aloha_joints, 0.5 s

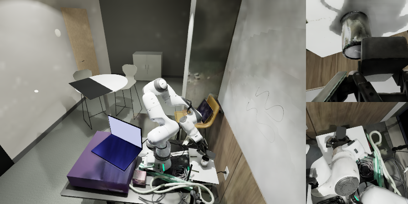R joints -44 -39 98 -164 142 180 -58, 343 65 159, 60 -18 -78, 39 92 8, 47. Camera 26 -770 1091, -11 85 -51, 99 13 0
[-0.768, -0.677, 1.714, -2.862, 2.477, 3.137, -1.006, 0.53]

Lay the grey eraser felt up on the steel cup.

[-0.820, -0.787, 1.855, -2.854, 2.561, 3.190, -1.003, 0.07]
